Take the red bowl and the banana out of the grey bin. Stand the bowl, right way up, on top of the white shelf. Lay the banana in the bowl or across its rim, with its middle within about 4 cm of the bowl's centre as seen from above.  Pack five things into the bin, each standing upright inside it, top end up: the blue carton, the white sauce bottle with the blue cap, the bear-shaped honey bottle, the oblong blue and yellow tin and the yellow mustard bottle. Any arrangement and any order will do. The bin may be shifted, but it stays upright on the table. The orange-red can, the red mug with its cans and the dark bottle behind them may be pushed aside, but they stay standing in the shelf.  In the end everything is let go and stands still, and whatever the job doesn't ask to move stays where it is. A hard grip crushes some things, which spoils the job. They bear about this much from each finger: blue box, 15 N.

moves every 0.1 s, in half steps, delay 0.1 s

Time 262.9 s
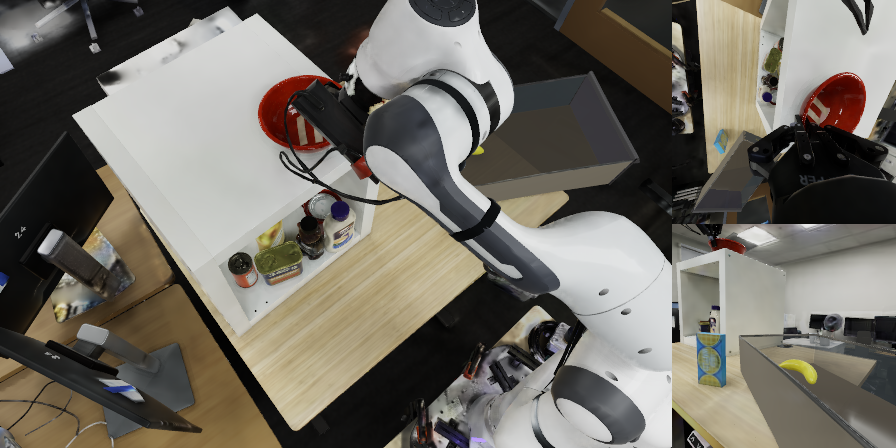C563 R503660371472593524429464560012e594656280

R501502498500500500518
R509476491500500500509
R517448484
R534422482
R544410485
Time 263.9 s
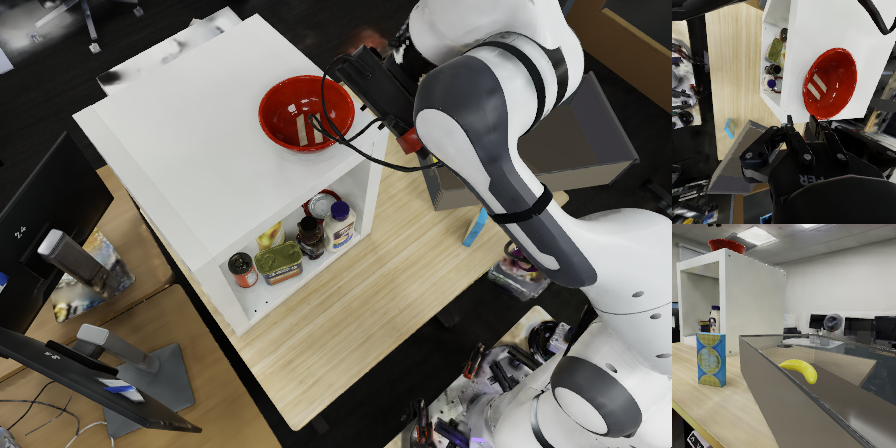C563 R519649374475593526431464563035e596656281

R612634613495504484500
R598640606497504485530
R587640600497504485530
R579642598497504485527
R578644597496502482518
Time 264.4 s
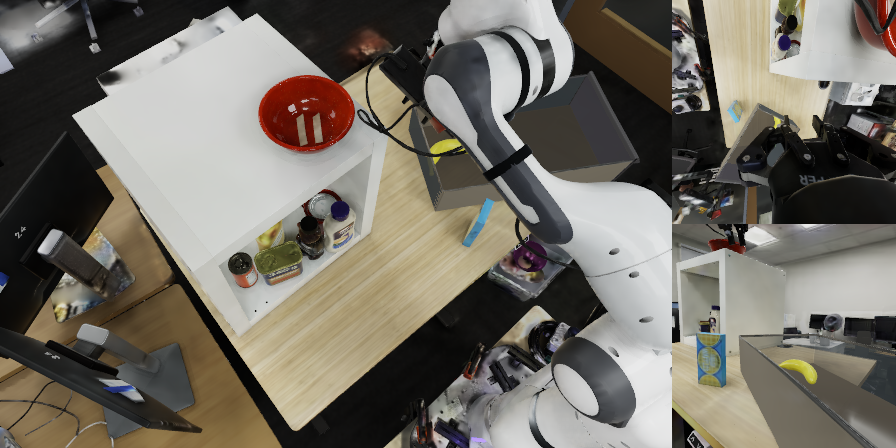C563 R540672395486597522432475569050e598656284

R578644600496502482510
R579644603495502484500
R579642603495502484500
R579640603495502484500
R579640603497504485500
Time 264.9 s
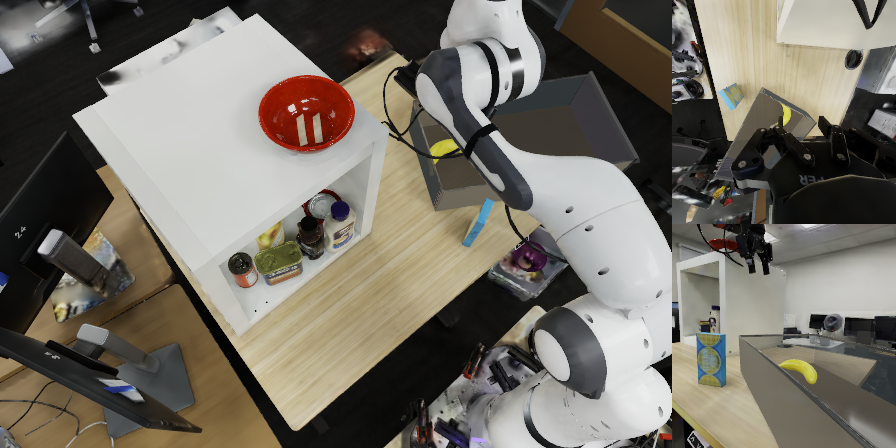C563 R555698414498599517433486573065e595657292

R579640603497504485500
R577642602497502485500
R577642602495502484500
R570638594497502485500
R564632588496500486500
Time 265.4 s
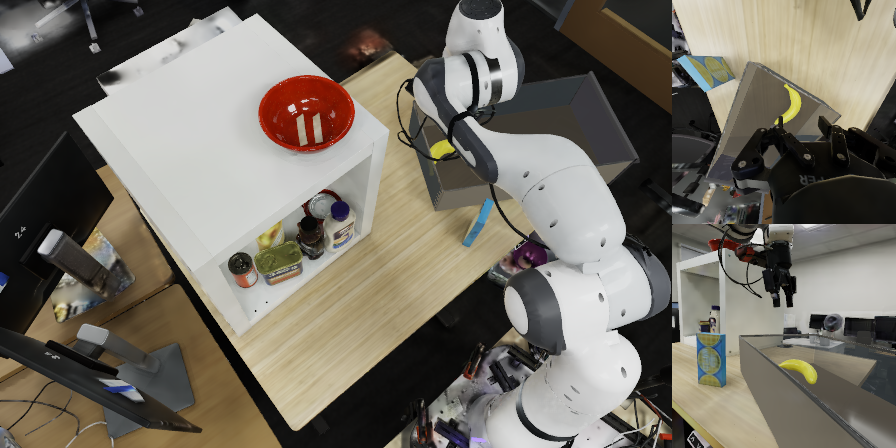C563 R570725431509599512435497576065e589663305

R546608567498498490500
R532590551501498494500
R516560533
R507540517
R504524509504496502500
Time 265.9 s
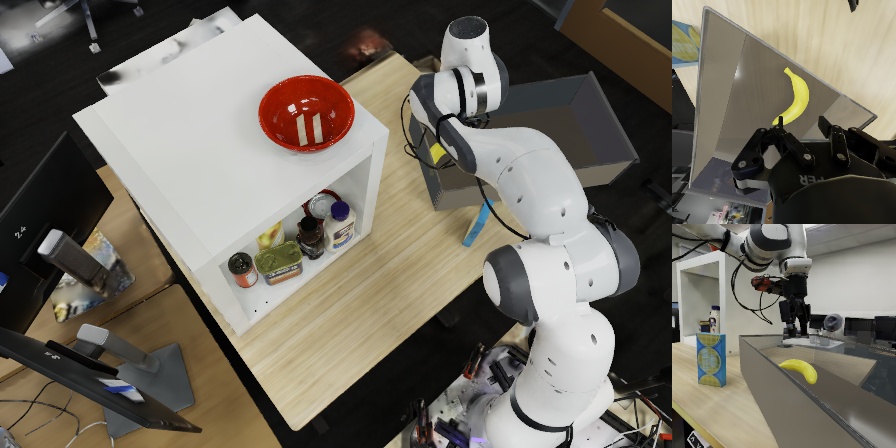C563 R577744441515598509437503577065e586669316

R503518504504496505500
R504514502503496504500
R504512500503496504500
R504512497503496504500
R504510497503496504500
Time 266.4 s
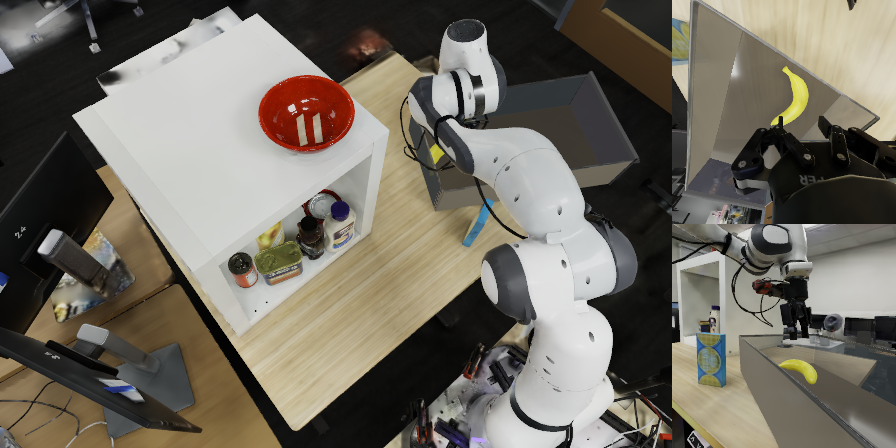C563 R577745441515598510437502577065e586669316

R504510497503496504500
R505508496
R501504494
R497498492
R495494493
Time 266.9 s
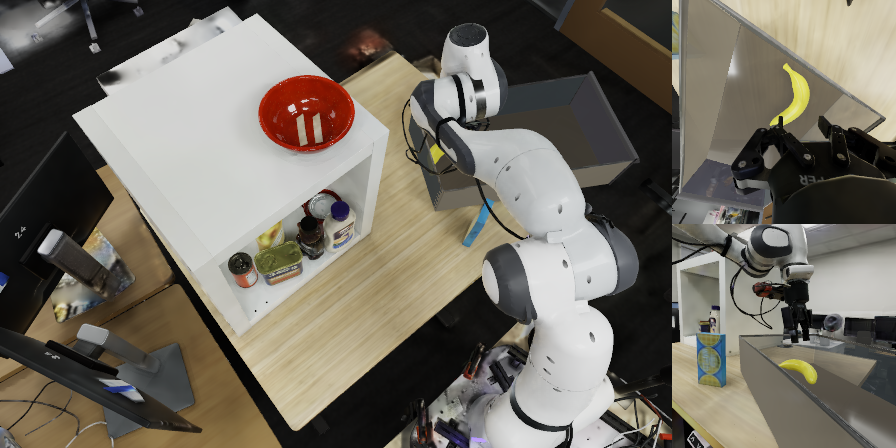C563 R578747442515598511435501576065e586669316

R494494494
R496498498
hold
hold
hold
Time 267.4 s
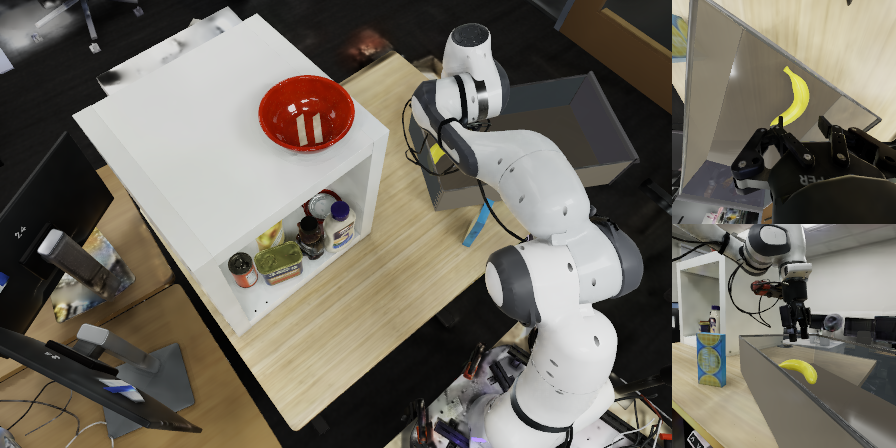C563 R578747441513598511435500576065e587668315

hold
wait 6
R494526515495522504500
R488552527492546511500
R489584537490560515500
R493606544488566514500
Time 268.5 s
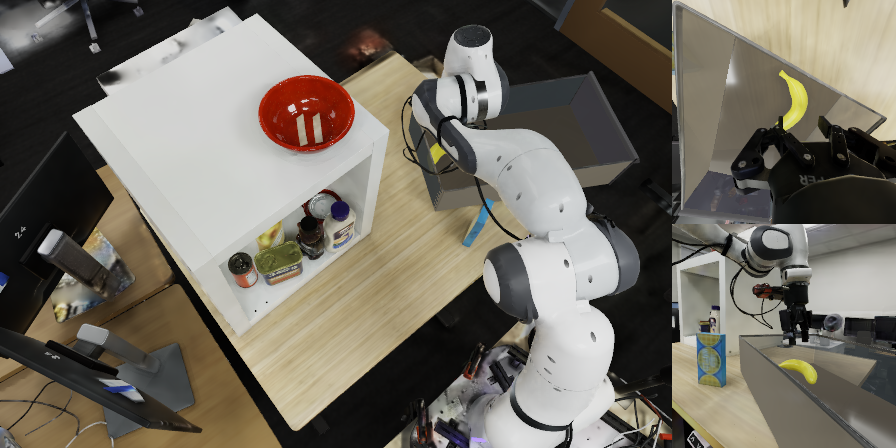C563 R576751442509599509444498583065e586670318

R500596530491538504500
R507576517496510495500
R503544511499498493500
R499520506
R499510502
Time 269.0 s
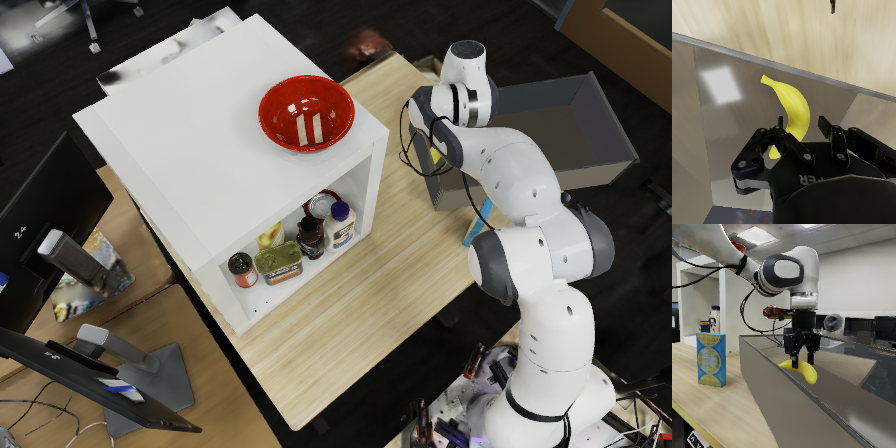C563 R577768446507600503458500591065e584677326

R500510500
R500508500
R501506498
R501504498
hold
